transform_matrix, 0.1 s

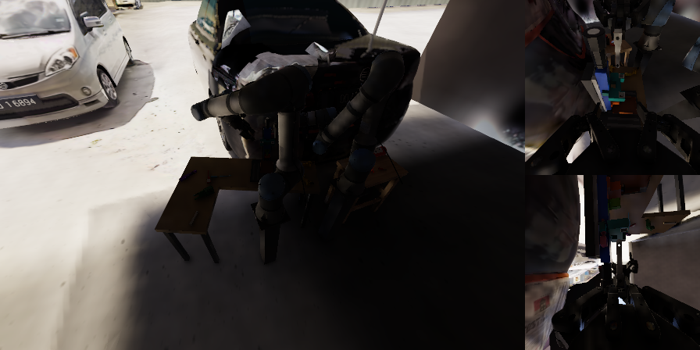R 380 59 860, 41 87 -27, -90 43 3, 16. L 427 190 786, -22 -68 -70, -95 32 -1, 72. Camera -509 482 1448, 66 -24 -71, -35 -94 0
right matrix: -0.139 -0.900 0.412 0.380 -0.228 0.434 0.871 0.059 -0.964 0.027 -0.265 0.860; gripper: 0.016
left matrix: -0.230 -0.947 -0.225 0.427 -0.660 0.321 -0.679 0.190 0.715 -0.008 -0.699 0.786; gripper: 0.072

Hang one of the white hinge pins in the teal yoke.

right matrix: -0.069 -0.925 0.373 0.368 -0.256 0.377 0.890 0.076 -0.964 -0.034 -0.263 0.842; gripper: 0.000
left matrix: -0.230 -0.947 -0.223 0.427 -0.661 0.321 -0.679 0.190 0.715 -0.009 -0.699 0.786
